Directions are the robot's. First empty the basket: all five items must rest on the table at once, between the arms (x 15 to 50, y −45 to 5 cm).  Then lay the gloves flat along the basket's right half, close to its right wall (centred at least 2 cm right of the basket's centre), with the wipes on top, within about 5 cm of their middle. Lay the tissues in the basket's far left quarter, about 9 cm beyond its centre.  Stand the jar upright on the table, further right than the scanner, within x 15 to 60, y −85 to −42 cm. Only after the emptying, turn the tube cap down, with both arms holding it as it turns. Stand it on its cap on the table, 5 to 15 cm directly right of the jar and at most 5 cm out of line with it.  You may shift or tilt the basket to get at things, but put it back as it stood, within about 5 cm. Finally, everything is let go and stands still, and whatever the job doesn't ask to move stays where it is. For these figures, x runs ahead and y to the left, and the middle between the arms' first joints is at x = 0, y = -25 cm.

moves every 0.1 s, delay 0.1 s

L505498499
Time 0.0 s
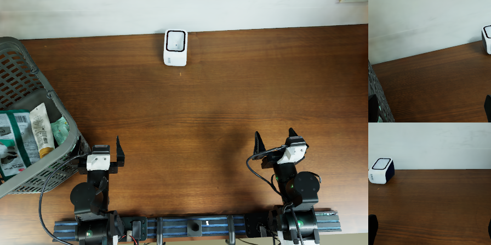C570 R564686308486511598599503514097 L438683301487510599596527510098

L510497498499500500500
L519487494499501501500
L522474490501499502500
L523443485501501507500
L519423482498502512500
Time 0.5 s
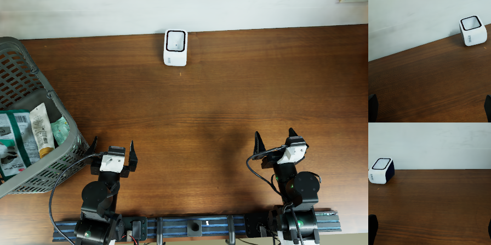C570 R564686308486511598599503514097 L453683298501518598595532493098

L501411487494498513494
L488408493492495513494
L466419499490486502494
L454431502489479491500
L450450502490475482500
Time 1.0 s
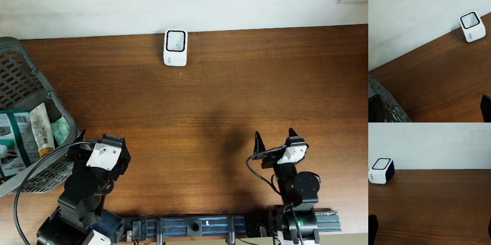C570 R564686308486511598599503514097 L444653294485538591591542498089

L458462504493477476500
L460474504495477473500
L459478505496477472500
L455484506496476472495
L451489507496476472495
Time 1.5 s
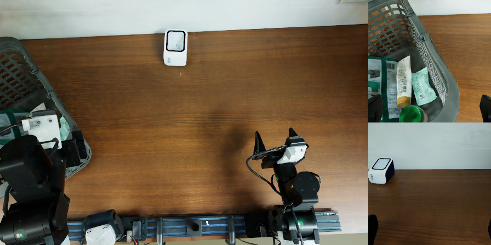C570 R564686308486511598599502514097 L421646293463560571593516534087

L446504508492478475500
L441515508489480478500
L441528508485486482500
L442535507482490485500
L448539505482495490500
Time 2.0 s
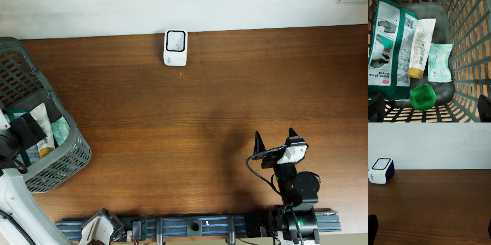C570 R564686308486511598599502514097 L396660294471587539580499560085

L452537503483499494500
L462527500487501498500
L469518498490502501500
L480504498495502504500
L485494500498502505500
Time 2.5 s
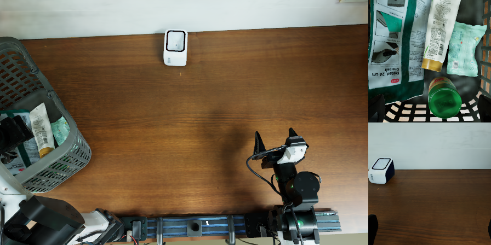C570 R564686308486511598599502514097 L384676294482596521580502560085

L488490501500501505500
L489490502501500504500
L490492501501500504500
L490492501501500504500
L492494501
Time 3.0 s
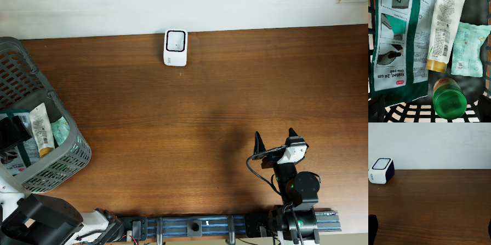C570 R564686308486511598599502514097 L383674294480596521580504560085

L494495501
L497498501
L498499501
hold
hold
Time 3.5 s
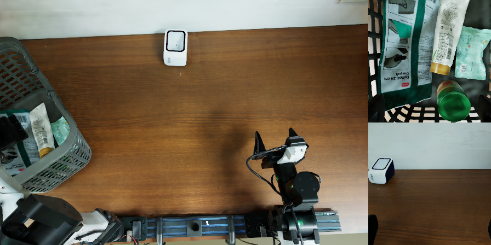C570 R564686308486511598599502514097 L381673294478595522580505560085

hold
L493503507499499500500
L486507513498498501500
L473514524497497503504
L465519531495496504500
L460522537494495504506
L460524540494494505500
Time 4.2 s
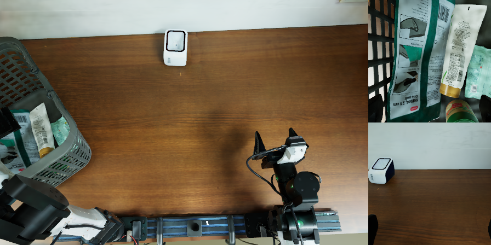C570 R564686308486511598599502514097 L367679303473595517578511561090

L462525533495494505500
L465526527496494505500
L475524512497495503500
L484524503498496501500
L495515498
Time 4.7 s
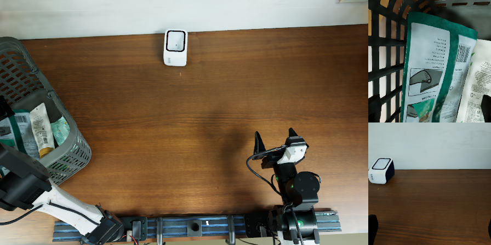C570 R564686308486511598599502514097 L353689314467594512575519564092

L500510497
L503510495498498498500
L503510495498498498500
L504510495498499498500
L504511495498499498500
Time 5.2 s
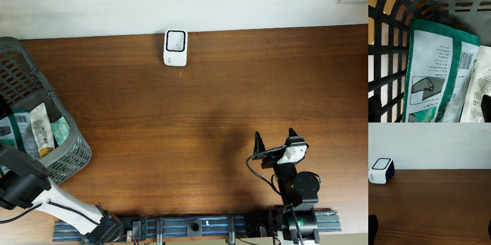C570 R564686308486511598599502514097 L352689314465593512574519564092

L504509496498499498500
L503505497
L502502498
L502502499
hold
